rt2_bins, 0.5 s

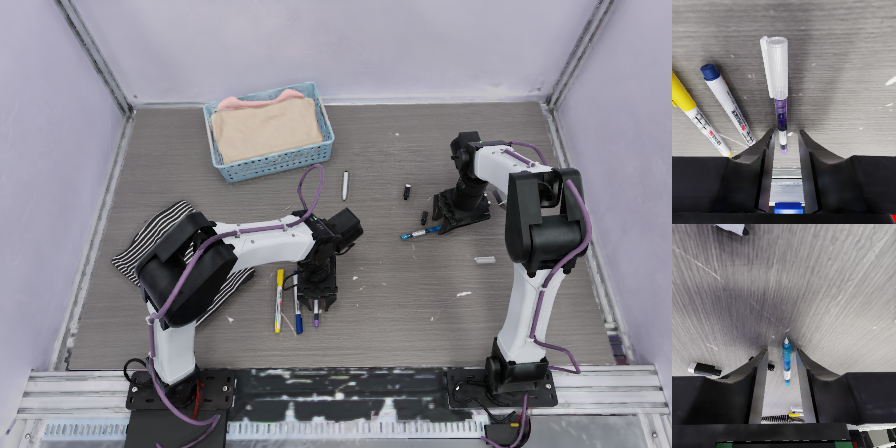R 365 -238 13, 2 0 -100, -97 -26 -2, 34. L 176 46 13, 0 0 -100, 1 -100 0, 27. Camera -159 -9 949, 49 1 -87, 0 -100 -2

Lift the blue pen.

0 128 128 137 128 126 127 255 130 127 137 124 133 128 176
